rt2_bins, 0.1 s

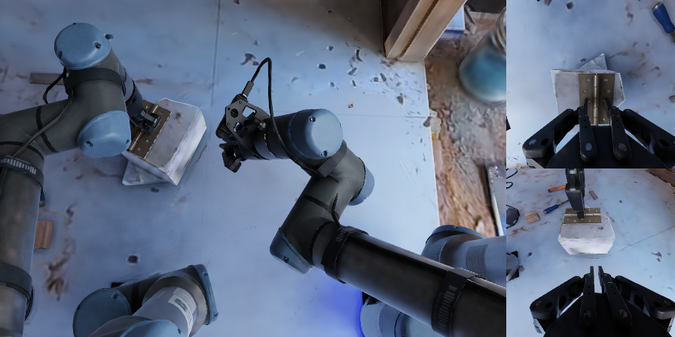R 366 90 178, 23 53 -81, 91 -41 0, 12. L 410 287 167, 0 0 -100, 41 91 0, 35. Camera 74 16 973, 29 2 -96, 3 -100 -1

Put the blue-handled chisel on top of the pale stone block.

0 128 128 128 128 128 128 220 128 129 132 128 128 128 151
